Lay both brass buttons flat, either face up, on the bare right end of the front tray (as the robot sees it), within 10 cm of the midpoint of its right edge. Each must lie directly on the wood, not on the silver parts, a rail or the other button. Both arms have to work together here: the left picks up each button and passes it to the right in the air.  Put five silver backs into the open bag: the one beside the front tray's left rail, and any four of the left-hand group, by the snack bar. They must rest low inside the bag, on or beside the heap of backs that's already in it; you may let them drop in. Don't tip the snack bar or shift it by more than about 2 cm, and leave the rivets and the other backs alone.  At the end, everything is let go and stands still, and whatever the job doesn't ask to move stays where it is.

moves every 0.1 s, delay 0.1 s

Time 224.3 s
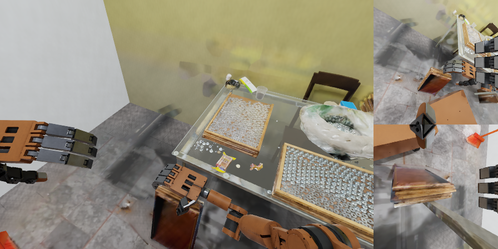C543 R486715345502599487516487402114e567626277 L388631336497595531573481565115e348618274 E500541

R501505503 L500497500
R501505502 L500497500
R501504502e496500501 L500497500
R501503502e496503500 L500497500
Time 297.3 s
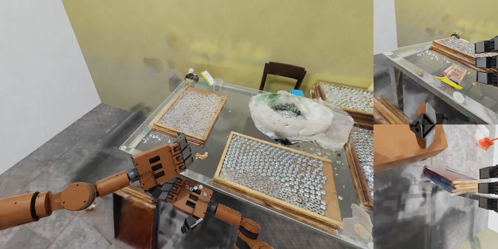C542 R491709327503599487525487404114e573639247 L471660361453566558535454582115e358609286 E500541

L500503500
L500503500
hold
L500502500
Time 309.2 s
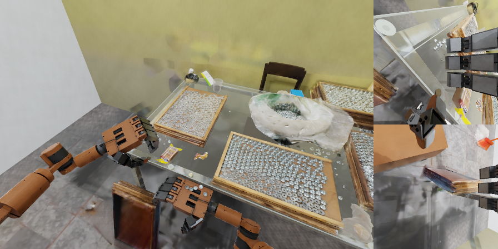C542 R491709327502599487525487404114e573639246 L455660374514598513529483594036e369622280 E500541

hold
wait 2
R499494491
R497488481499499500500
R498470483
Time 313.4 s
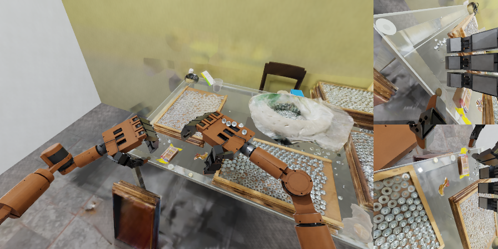C542 R518638353496599486486485402114e585642247 L455660374514598513529483594036e369622280 E500541

R508496511500503500500
R509496511500503500500
R509496511500504500500e504499507
R508496511500504500500
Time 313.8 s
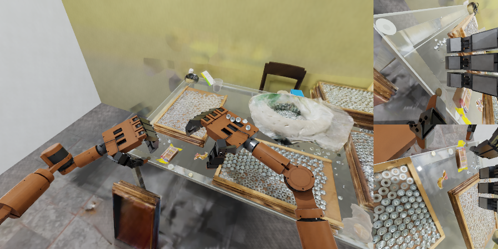C542 R521637357495599486482485403114e584642249 L455660374514598513529483594036e369622280 E500541

R508497511501503499500
R508496511500503499500
R509496511500503500500
R509496511500503500500
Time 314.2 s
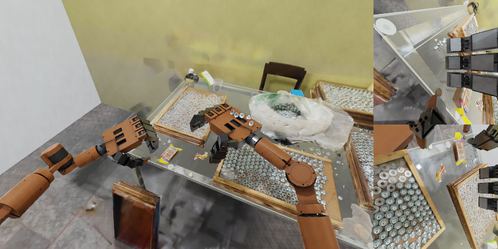C542 R525635362495599487476486404114e585641252 L455660374514598513529483594036e369622280 E500541

R508496511500503500500
R509496512500503500500
R508497511500503500500
R508496511500503500500
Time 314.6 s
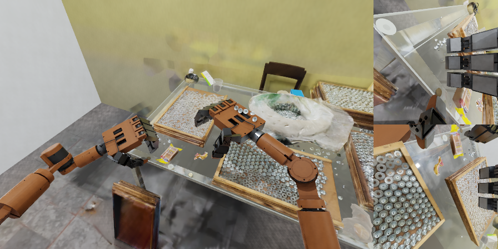C542 R528634366494599487473486405114e584641254 L455660374514598513529483594036e369622280 E500541

R508496510500503500500
R509496511500503500500
R508497511500503500500e505499507
R509497511500503500500e506499507
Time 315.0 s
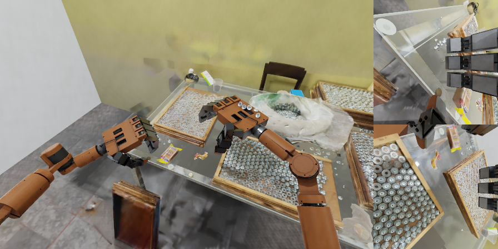C542 R531632371493599487468485406114e584640257 L455660374514598513529483594036e369622280 E500541

R510497511501503499500
R509497510500503500500
R509497511500503500500
R509497511500503500500
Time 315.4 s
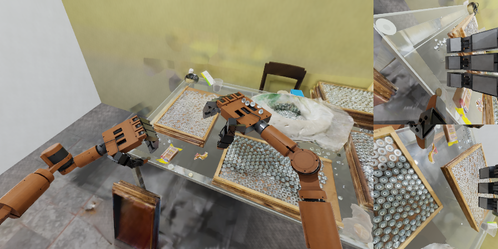C542 R535631375493599487464486408114e585639260 L455660374514598513529483594036e369622280 E500541

R508497511500503500500
R509497511500503500500
R509497510500503500500
R509497510
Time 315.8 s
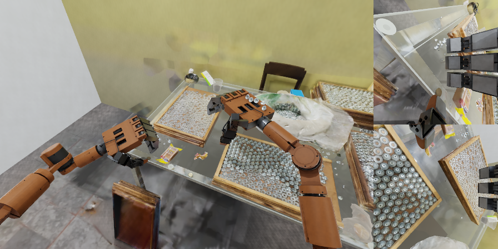C542 R539630380492599488460486410114e585638263 L455660374514598513529483594036e369622280 E500541

R509497510500503500500
R509497511500503500500
R511498511500503499500e505498508
R509497511500503500500
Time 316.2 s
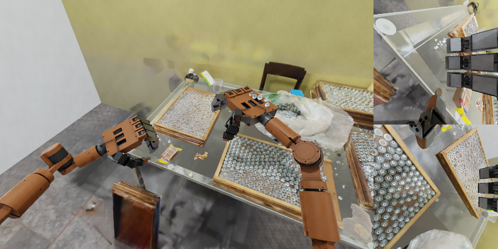C542 R542629384491599488457485411114e585637265 L455660374514598513529483594036e369622280 E500541

R510498511
R509498510500502500500
R509497510500503500500
R509498510
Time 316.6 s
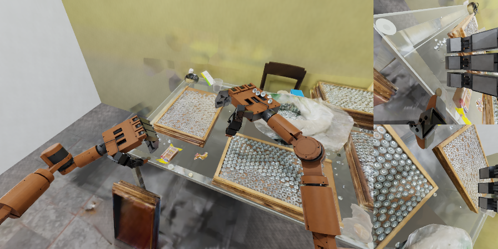C542 R546628389491599488453486413114e586637268 L455660374514598513529483594036e369622280 E500541

R510498510500502500500
R509497510500503500500
R510498511500503500500
R510498510500502500500
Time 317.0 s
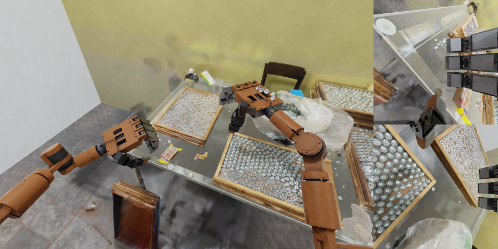C542 R551627394491599489450486415114e586635271 L455660374514598513529483594036e369622280 E500541

R510498510500502500500
R510498510500503500500
R509498510
R510498510500502500500
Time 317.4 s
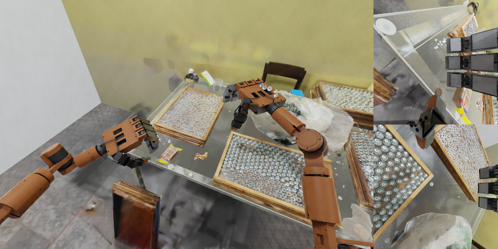C542 R554627398490599489447485416114e587634274 L455660374514598513529483594036e369622280 E500541

R510498510500502500500
R510498510500502500500
R510499510500502500500
R510499510500503500500
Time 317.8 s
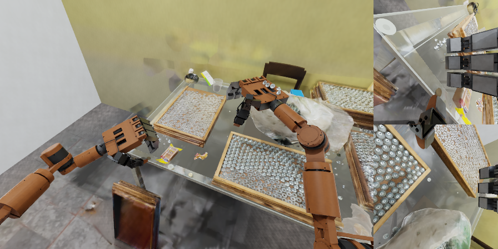C542 R558626401489599489445485418114e588633276 L455660374514598513529483594036e369622280 E500541

R510498510
R510498510500502500500
R510499510
R510499510500502500500
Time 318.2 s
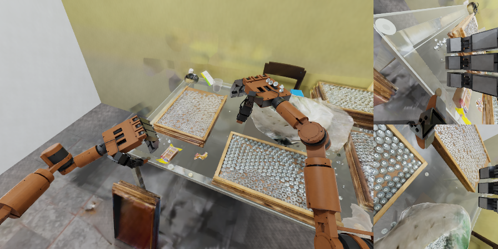C542 R562626406489599489443485420114e589631279 L455660374514598513529483594036e369622280 E500541

R511498510500503500500
R511498510
R510499510500502500500
R511499510
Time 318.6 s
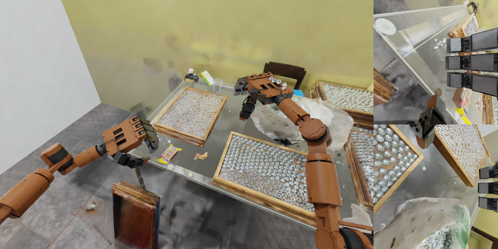C542 R567625410489599490440485422114e591629282 L455660374514598513529483594036e369622280 E500541

R510498509500502500500
R510498509500502500500e498495506
R510498510500502499500
R510499510500502500500
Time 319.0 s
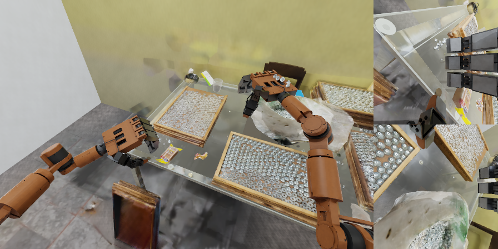C542 R572625414490599490437486423114e592628285 L455660374514598513529483594036e369622280 E500541

R510499510500502500500
R510499510500502500500
R510498510500502500500
R510498510500502500500
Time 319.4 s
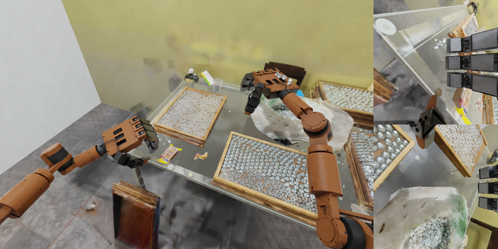C542 R575624418489599490436485425114e592626287 L455660374514598513529483594036e369622280 E500541

R510498509500502500500
R510499509500502500500
R510499510500502500500
R511498510500502500500
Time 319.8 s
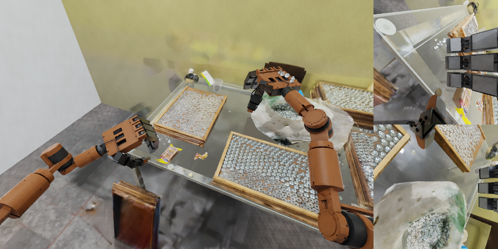C542 R579624422488599490433485427114e594624290 L455660374514598513529483594036e369622280 E500541

R511498510500502500500
R511498510500502500500
R510499510500502500500
R510499510500503500500
